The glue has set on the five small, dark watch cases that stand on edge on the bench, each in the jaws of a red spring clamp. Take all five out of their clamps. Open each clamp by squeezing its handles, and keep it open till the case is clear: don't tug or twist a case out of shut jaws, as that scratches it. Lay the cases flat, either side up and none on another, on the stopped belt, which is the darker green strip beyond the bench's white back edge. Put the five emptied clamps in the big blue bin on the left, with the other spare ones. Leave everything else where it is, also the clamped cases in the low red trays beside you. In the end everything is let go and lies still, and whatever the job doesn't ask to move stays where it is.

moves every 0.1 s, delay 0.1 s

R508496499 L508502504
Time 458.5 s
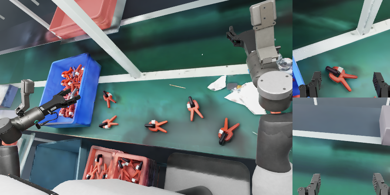C556 R522628360499527596600501500072e515652229 L357628336546557568584497446072e327613215

R516493497 L517505507
R530487495 L533507512500500499500
R538483493 L542510516501499498500
R542481493 L555512517500500498500
R539483493 L563514516499501498500
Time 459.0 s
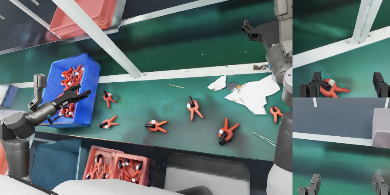C556 R536622357499527596600501501072e522650230 L373633343544556570586495449072e327615222

R528488495 L569511511498502498500e495502536
R520492497 L570511505497503498500e495497540
R509496499 L569510497495505500500
R504498499 L569508492494505501500
Re506498497 L568504486493507502500
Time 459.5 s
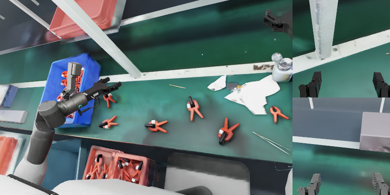C556 R544618356500527596600501500072e528648231 L407640345547561563584489447072e328618242

Re506498497 L568502481492509502500e514503555
L565499478493510504500e522507556
L561499474492512506500
L563497470492514506500
L561498469492514507500e537494559
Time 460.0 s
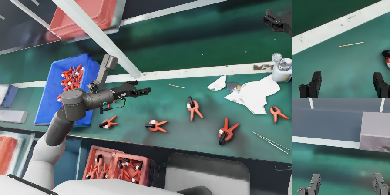C556 R545618356499527596600501500072e529648230 L438643331551576541575485435072e340622269

L558501466493514509500e538481558
L555504466495513511500
L555509463497511510500
L554514461498509510500e551477542
Re506498497 L551520458500505508500e549468538
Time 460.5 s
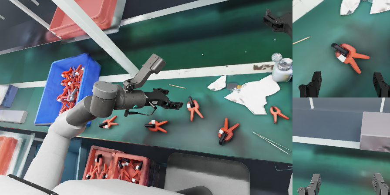C556 R544618356499527596600501500072e530648230 L467648312543587522563488423072e364616293

Re507498496 L546522461504502507500
L542527458505499505500
L540528459505495503500e563469518
L532526464505494502500e559468511
L526521472506495501500
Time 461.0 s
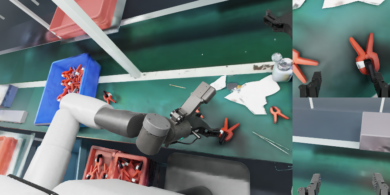C556 R544618356499527596600501500072e531647229 L489661292536588530569497428072e390603305

L517515481505497500500
L511510487503498500500e528486498
L505505495e515489499
L502500499
hold
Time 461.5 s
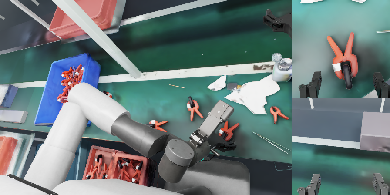C556 R544618356499527596600501500072e531647229 L494665286535587536572500430072e405597305

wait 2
L504505505500497500500
L508511511500494500500
L512519517500492500493
L515524520500491500493e515506494
L515525520500494500490e513505495
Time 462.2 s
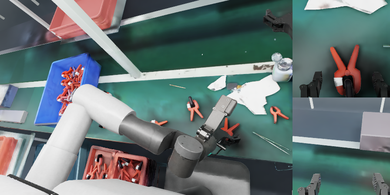C556 R544618356499527596600501500072e531647229 L499672293531586540579500439067e408599304

L514524519500498501494
L509518514500499501494
L506512509
L503507503500500500480
L501504500500500500482
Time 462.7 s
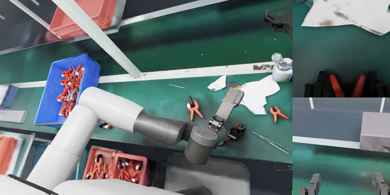C556 R544618356499527596600501500072e531647229 L503679300529586541580501440052e412601303

L500502498499501500460
L500501499499501500460
L500501500500500500467
L500500500500500500477e498506499
L501492501500500500477e498503500
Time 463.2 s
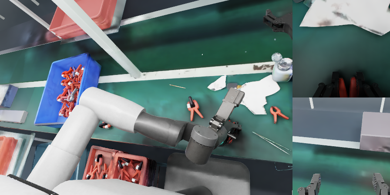C556 R544618356499527596600501500072e531647229 L504679299530586541580501440024e412601303

L502485503499499500477
L504474507
L505466510
L501464512
L496466512
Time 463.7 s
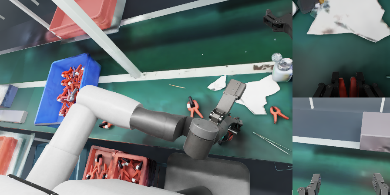C556 R544618356499527596600501500072e531647229 L504667302529587539580500440024e411598304

L495475510
L497482507
L498491504
L499496503
hold
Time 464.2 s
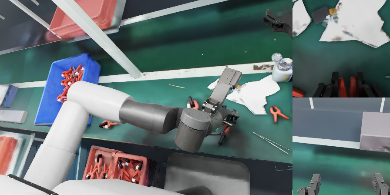C556 R544618356499527596600501500072e532647229 L503660304529587540580500440024e407593305

hold
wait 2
R499500498499496499493 L492498506501501499490
R497500495498493497493 L483498512
R495500491496488495482 L469499521500501498490
R491500488495484494485 L460498527500502496490
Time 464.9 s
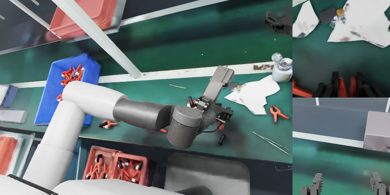C556 R542618354489530595599497512061e539643227 L496659309532586540579498439024e397592306

R487499484493481491485 L446498532501501496490
R480498482492479490492 L438497532502500497490
R473497482492479488500 L434496530503498497490
R465498482492479487500e535459499 L434495527504497497490
R456500482492479486500e529460506 L432495525504496498490
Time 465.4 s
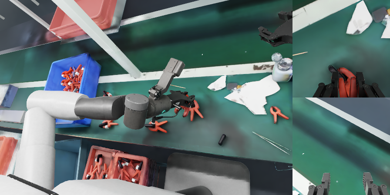C556 R529618344463547580586484549046e557627225 L466657324538581544579496439024e362590301

R452502482492479484500 L432494524504496498490e432503460
R447506482492479484500 L432492524504495498490e437505453
R445509482492480483500 L432494522503494498490
R445515482492480483500 L433492523504494499490
R446518482492480483500 L432491524504494500490
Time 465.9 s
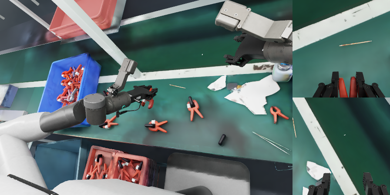C556 R503623334455570556555473579046e564611235 L432652337537576553583498445024e333588279

R449523482492480483500 L432490525504494501490
R452526481493480484500 L432490526503493501490
R460530480492479485500e493473534 L432489529503493501490
R466532480491478485500e491471533 L432488531503494501490
R478534481492479486500 L433488531502494502490
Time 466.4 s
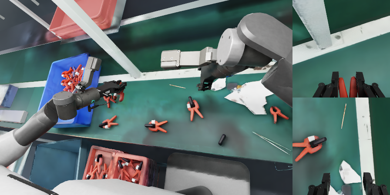C556 R481637324462588528514476596046e561601252 L398647350531573560588502452024e320584257

R481535479492478488500 L433488532502493502490
R491534478491477490500 L435488534502494502490
R497532477491476492500e493482515 L434489535501495503490
R507529477492477494500e499481507 L435490536500495504490
R515526477492476495500 L436491537500495504490
